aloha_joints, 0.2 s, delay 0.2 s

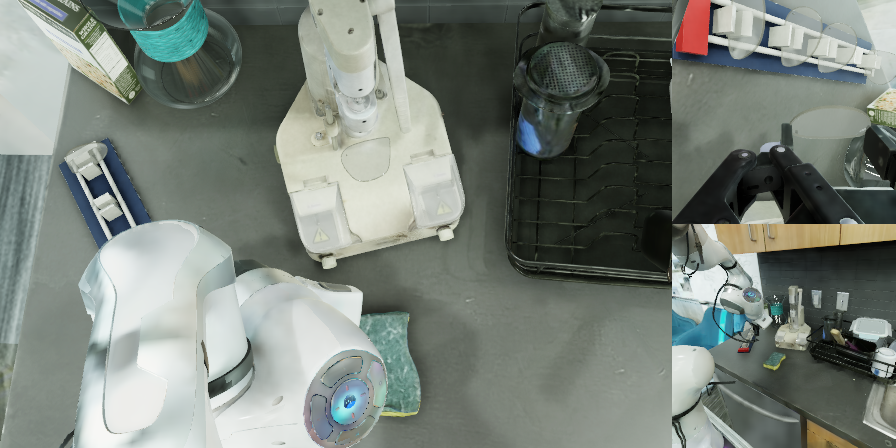R joints 36 2 -14 -140 99 162 -23, 528 212 118, 46 52 -72, 57 45 69, 57. Camera 323 -10 888, 31 11 -95, 3 -99 -10
[0.634, 0.040, -0.251, -2.436, 1.733, 2.829, -0.394, 0.64]

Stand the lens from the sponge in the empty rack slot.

[0.672, 0.143, -0.208, -2.299, 1.858, 2.928, -0.033, 0.19]
